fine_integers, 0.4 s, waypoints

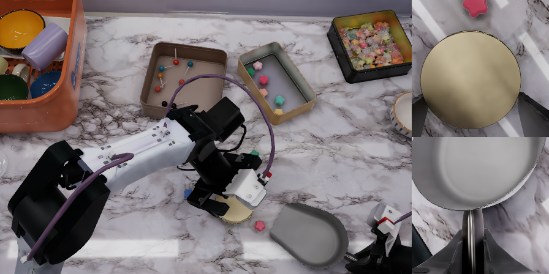R 135 -290 32, 30 76 -57, 82 -51 -25, 15. L 251 -47 39, -38 -55 -74, -84 55 2, 82. Camera -5 -1 849, 44 1 -90, 4 -100 1
13509,-29005,3247,-21078,-9989,-8908,1473,25065,-4701,3949,11732,-21547,4321,8185

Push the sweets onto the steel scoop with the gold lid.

12025,-27632,3397,-20826,-9092,-8101,1204,24844,-5067,2770,11751,-21672,4218,4187
